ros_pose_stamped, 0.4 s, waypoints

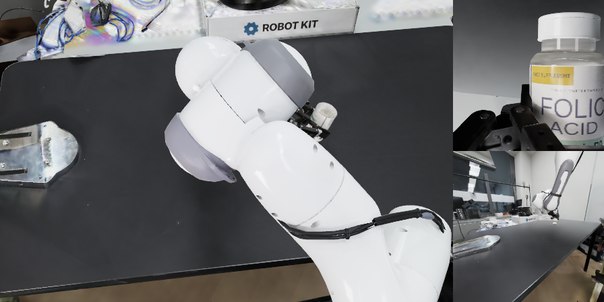R 537 -106 82, -16 -80 -57, 99 -12 -11, 50. Camera -333 320 1156, 61 -14 -78, -22 -97 0
pose: {position: {x: 0.5372, y: -0.1056, z: 0.0816}, orientation: {x: 0.649, y: 0.605, z: -0.376, w: 0.268}}
gripper: {position: 0.0501}

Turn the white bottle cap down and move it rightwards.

pose: {position: {x: 0.5537, y: -0.1222, z: 0.0928}, orientation: {x: 0.628, y: 0.535, z: -0.441, w: 0.352}}
gripper: {position: 0.0108}
